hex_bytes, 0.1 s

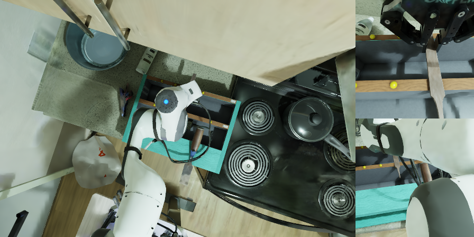R 37 1025 145, 22 96 18, 94 -16 -31, 22. Camera 1172, 0 100 5, 100 0 0

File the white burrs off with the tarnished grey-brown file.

7D57FF7FE7FF80A7F1FFF
